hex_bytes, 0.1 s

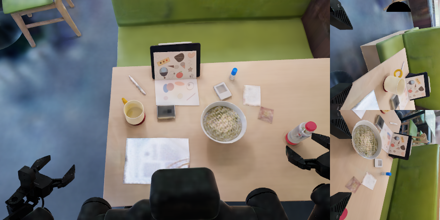R 470 895 266, -34 58 74, 91 1 41, 108. L -427 1039 225, 28 57 77, 94 0 -34, 108. Camera 1175, -1 92 40, 100 1 0

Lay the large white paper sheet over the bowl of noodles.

80C7AB86F85F7BD77E00080D83583E7A57C8883000
